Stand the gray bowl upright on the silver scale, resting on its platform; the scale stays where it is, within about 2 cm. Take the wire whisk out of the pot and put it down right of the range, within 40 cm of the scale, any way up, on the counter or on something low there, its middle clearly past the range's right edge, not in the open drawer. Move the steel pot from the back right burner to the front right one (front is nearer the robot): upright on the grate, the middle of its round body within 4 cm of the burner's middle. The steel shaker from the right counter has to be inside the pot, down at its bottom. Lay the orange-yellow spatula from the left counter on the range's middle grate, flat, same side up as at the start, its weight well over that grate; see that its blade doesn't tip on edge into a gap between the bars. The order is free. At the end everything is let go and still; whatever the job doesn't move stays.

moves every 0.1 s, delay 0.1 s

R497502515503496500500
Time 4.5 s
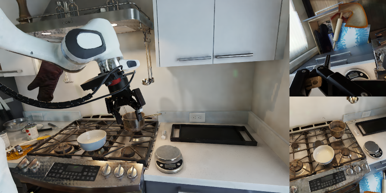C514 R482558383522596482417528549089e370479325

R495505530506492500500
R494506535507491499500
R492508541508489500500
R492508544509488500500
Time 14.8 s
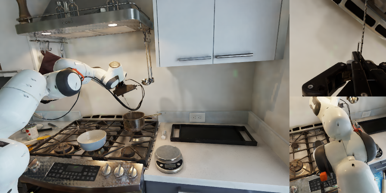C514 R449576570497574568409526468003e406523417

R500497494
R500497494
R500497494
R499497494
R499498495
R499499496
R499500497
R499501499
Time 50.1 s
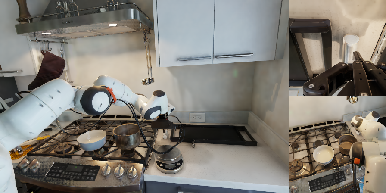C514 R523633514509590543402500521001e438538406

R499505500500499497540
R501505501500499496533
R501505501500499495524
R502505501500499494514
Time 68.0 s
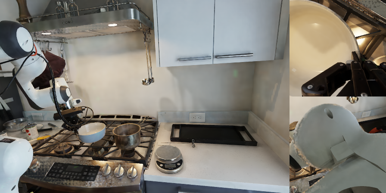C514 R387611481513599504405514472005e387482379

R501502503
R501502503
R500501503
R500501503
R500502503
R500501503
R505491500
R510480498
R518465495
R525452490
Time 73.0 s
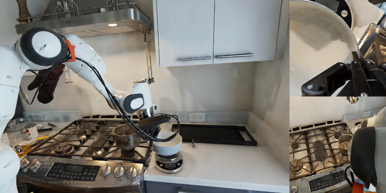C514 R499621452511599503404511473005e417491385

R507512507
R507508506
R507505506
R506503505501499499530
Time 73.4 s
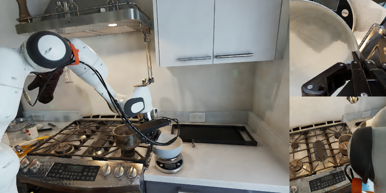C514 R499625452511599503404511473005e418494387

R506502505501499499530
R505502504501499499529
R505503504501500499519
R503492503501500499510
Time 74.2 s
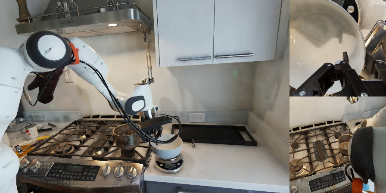C514 R501621455512599505405513473035e417492386

R474422487
R473433485
R474447482497502500500
R479470482497503500500
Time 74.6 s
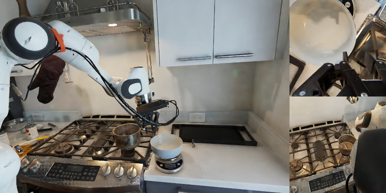C514 R497600456511599507405513471035e412485377

R486487483497503500500
R490497485497503500500
R493501486497503499500
R494500487497503499500
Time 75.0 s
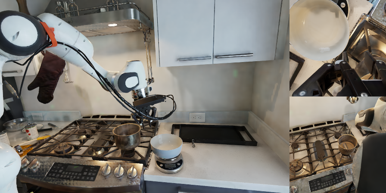C514 R494595454511599507405512471035e409482373

R495498488497503499500
R495497491498502499500
R495496494
R496497496
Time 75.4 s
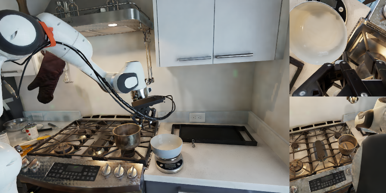C514 R494595452512599504405513472035e408482372

R498498498
hold
hold
hold
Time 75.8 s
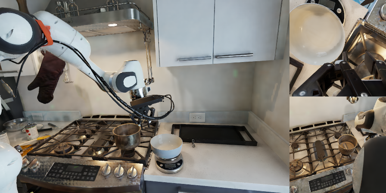C514 R493594451512599504405513473035e407481371

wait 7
R487501505501502501500
R472501509502504501500
R466501510503504501500
R457499511504505501500
R454496511505505501500
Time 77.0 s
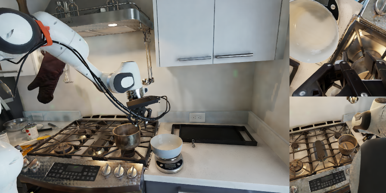C514 R487596454511599504404511476035e406481371

R453495510506506501500
R451494510507506501500
R450495510507506500500
R451495509507506500500
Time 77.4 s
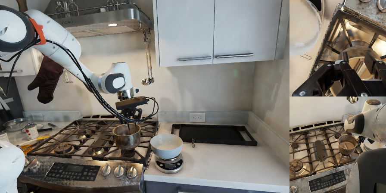C514 R473596458509599506402510481035e402479368

R451496509507506500500
R451496510507507501500
R452495509507507501500
R452495510507506500500
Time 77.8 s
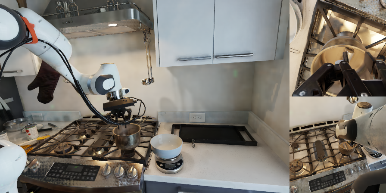C514 R459596461508599510401509487035e399477364

R452495510507506500500
R452496510507506500500
R452496509507507501500
R453496509507507501500
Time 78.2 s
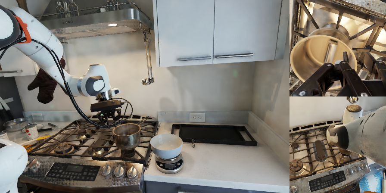C514 R444595465507599514401508493035e396476361

R454496509506506501500
R454496510506506501500
R454496510506506501500
R455497510507506500500
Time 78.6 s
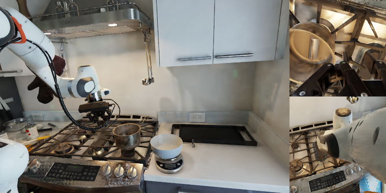C514 R430595469507598517400507499035e393476359

R454497510507506500500
R454498510506506501500
R455497510506506501500
R455497511506506501500
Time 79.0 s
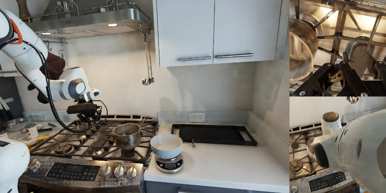C514 R416596473507598520400506505035e391476358

R455498511506507501500
R456498511506506501500
R455499511506506501500
R455500512506506501500
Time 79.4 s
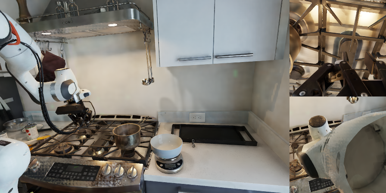C514 R401596476507597524401504511035e389476358

R456501513506506502500
R455503514506506502500
R455504515505506502500
R455505516505506502500
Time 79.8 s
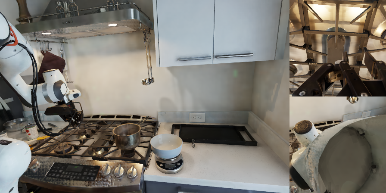C514 R388595479508596528401503516035e387476359

R454505518505505502500
R453505520505505502500
R453505521505505503500
R452505522505505503500
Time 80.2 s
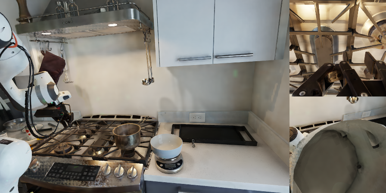C514 R374597481509595531402502521035e385476362

R452505523504505503500
R452505522504505503500
R451506522504505503500
R451506522504506503500
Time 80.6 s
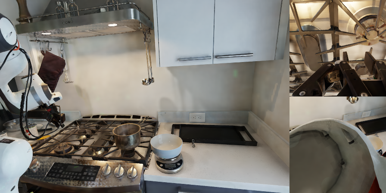C514 R360597485509593535403500526035e384478367

R452507521503506503500
R452507521503505503500
R452507520502505502500
R452507520502505502500
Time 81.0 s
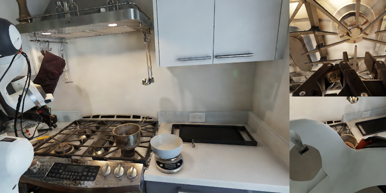C514 R346599489508592538405496530035e381480373

R451507520502506502500
R451508520502506502500
R452508520502505501500
R451509520502505501500
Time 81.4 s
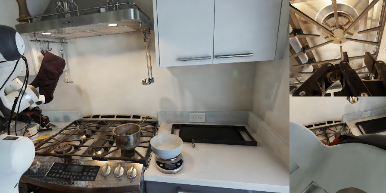C514 R332600493509591540406494534035e378483380

R451509521502505502500
R451509521502505502500
R451510521502505502500
R451510521502505501500
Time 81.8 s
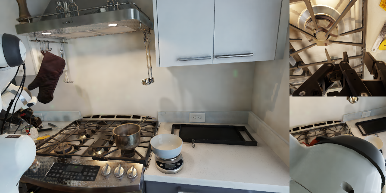C514 R318601497509590542408492537035e373487386

R452510521502505501500
R451511521503505501500
R451511522503505501500
R452511522503505501500
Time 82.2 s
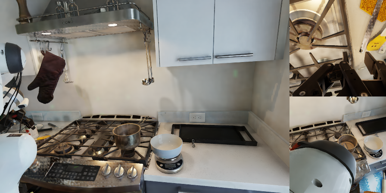C514 R304603500510589544409490541035e367493392

R452512522503505501500
R451511522503505501500
R452512521502505501500
R465510518502504501500
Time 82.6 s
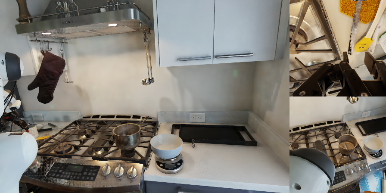C514 R291605504511588546411488544035e360500396

R469509517502503501500
R474509516502503501500
R475508515501503501500
R477507513501503501500
